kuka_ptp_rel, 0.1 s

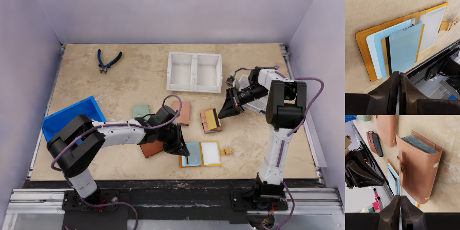R joints -4 129 90 -72 -58 -23, 328 -188 63, -14 86 -50, 6 -50 -87, 0. L joints -49 98 50 -7 22 -61, 173 -43 46, 4 -65 -76, 7 -76 65, 0. Camera -162 10 959, 48 0 -88, 0 -100 0

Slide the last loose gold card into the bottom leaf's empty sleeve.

R: PTP_REL {A1 -0.06, A2 -1.75, A3 0.02, A4 -1.26, A5 -0.23, A6 0.55}
R: GRIP(0.0)
L: PTP_REL {A1 0.21, A2 -0.62, A3 0.09, A4 -0.66, A5 0.19, A6 0.24}
L: GRIP(0.2)
